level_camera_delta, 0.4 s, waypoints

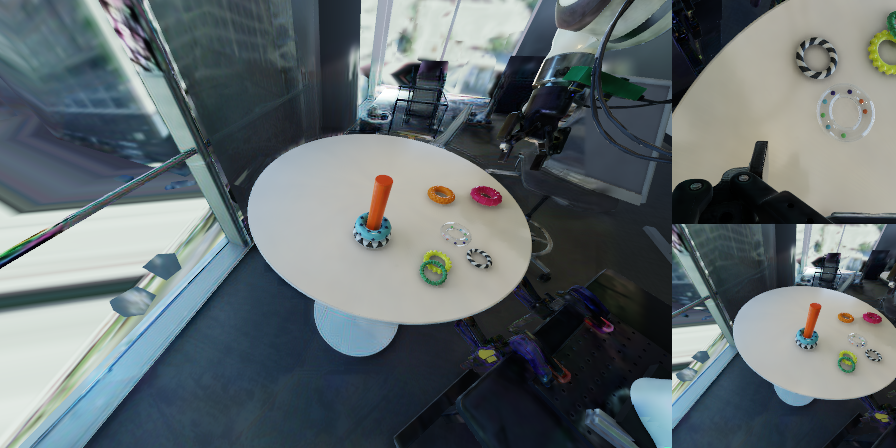R 446 272 462, -21 87 -45, -98 -21 5, 87. Camera 469, 2 72 69, 100 -2 0

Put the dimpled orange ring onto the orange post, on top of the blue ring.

R467583604470555495500
